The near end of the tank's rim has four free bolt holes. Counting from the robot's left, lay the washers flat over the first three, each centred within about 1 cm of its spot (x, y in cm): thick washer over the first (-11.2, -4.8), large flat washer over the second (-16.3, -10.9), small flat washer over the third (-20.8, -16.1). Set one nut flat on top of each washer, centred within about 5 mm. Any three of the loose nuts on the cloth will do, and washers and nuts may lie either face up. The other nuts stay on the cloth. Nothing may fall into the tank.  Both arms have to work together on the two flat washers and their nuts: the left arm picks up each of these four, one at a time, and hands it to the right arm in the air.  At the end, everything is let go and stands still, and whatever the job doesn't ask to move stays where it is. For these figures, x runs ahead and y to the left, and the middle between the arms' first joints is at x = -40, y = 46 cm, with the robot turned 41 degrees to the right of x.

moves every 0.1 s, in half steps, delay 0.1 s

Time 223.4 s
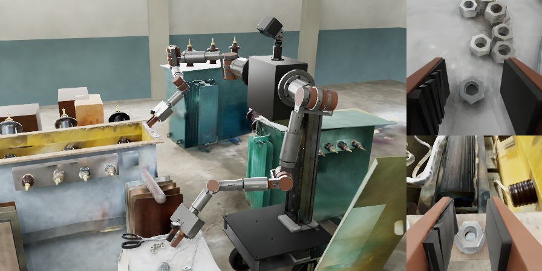C520 R423674778428564474466500594020e456602867 L470739589441571462446500584036e590686625

R500500500501500498517
R500500500500500500505
hold
hold
hold
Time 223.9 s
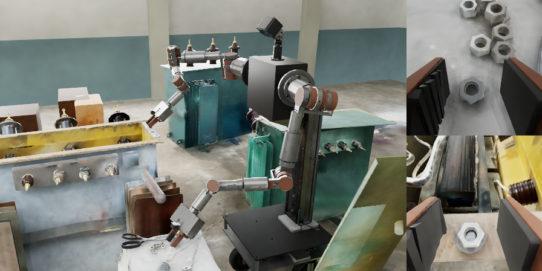C520 R423674777428564474466500594037e456602868 L470739589441571462446500584036e590686625

R500484504500500500519
R499468508500500500519
R497452526503500493505
R496446545506500485500
R492434567508500478500e533432578
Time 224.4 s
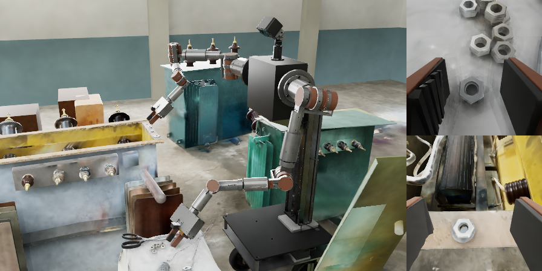C520 R424668781432569475466500594056e458597873 L470739589441571462446500584036e590686625

R490430584511500470500e543434586
R487434581508504473500
R490448567507504477500
R494464551504502482500
R494472538503502486500
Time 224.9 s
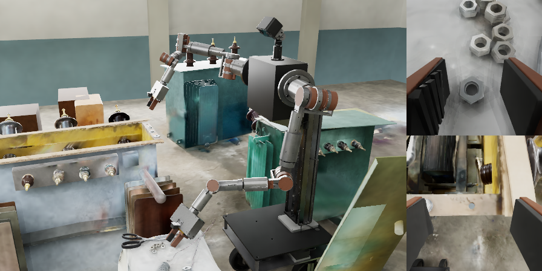C520 R423654800450585481465500594056e466585889 L470739589441571462446500584036e590686625

R497486520503500493500
R497494503
R500500500
hold
L499500497
L498502493
L498500495498500499495
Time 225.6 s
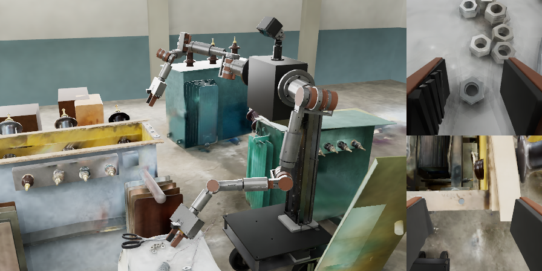C520 R422651803454587483466500594056e468585892 L469739588440571463447500585036e590686625

L501500498498500499495
L500500500500500500491
L500500500500500500491
L500500500500500500491
L500500500500500500491
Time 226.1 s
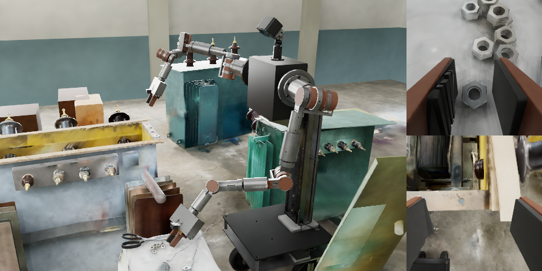C520 R422651803454587483466500594056e468585892 L469739588441571462446500584022e590686625

L500500500500500500491
L500500500500500500491
L500500500500500500492
L500500500500500500495
L500500500500500500506
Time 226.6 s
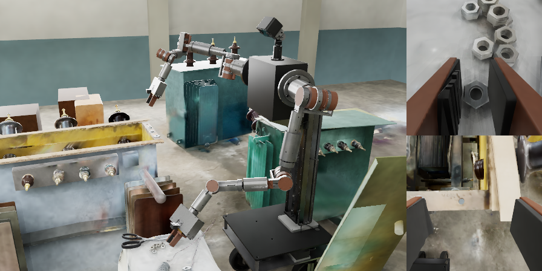C520 R422651803454587483466500594056e468585892 L469739588441571462446500584018e590686625

L499486508
L497472514
L494462534500506500500
L489454552500512500500
L484444571502518501500
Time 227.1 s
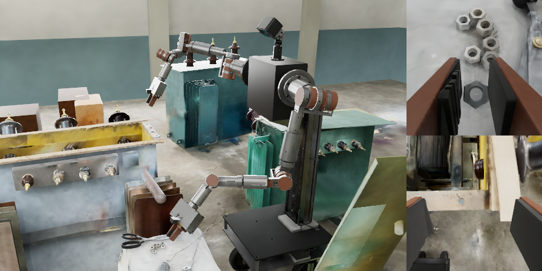C520 R422651803454587483466500594056e468585892 L469733592440571463448501585018e590686626

L484438584502524501500
L482436587499526502500
L482438587499526502500
L484438590500526500500
L484438590500526500500
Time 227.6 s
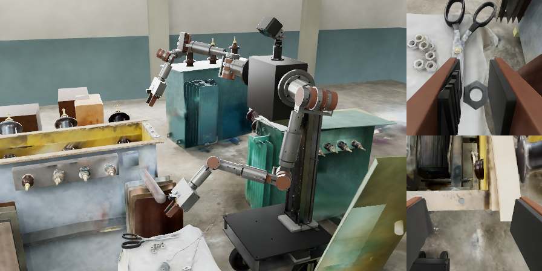C520 R422651803454587483466500594056e468585892 L465719612434571476466500594018e589686626

L482438589500526500500
L482438589500526500500
L482438589501526503500
L482438589501526503500
L484438590500526500500
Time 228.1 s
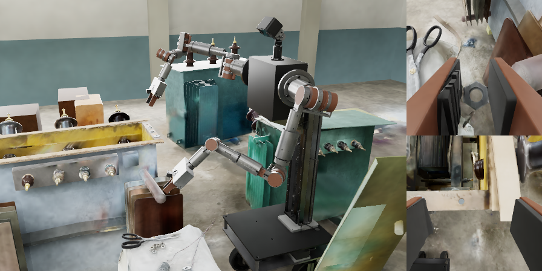C520 R422651803454587483466500594056e468585892 L460702638430571494492500600018e580683627

L481436591500526500500
L481438591499526502500
L483438592499526502500
L483438592500526500500
L481436591502526501500
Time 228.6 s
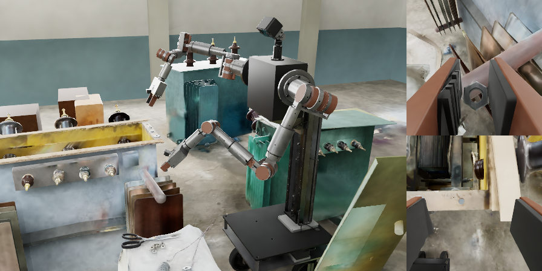C520 R422651803454587483466500594056e468585892 L456686662431571511516500599018e567676631

L482438589502526501500
L484440590499526502500
L483438592499526502500
L483438592500526500500e440442507
L484436590500526500500e441436504
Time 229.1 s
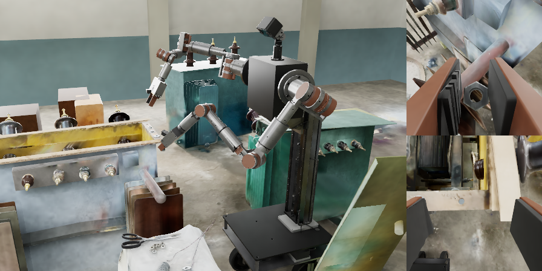C520 R422651803454587483466500594056e468585892 L451670686436571528540500592018e553665636

L482438587499526502500
L484438590499526502500
L484438588500526500500
L486444578500524500500e454426509
L487452568499518502500e460428500
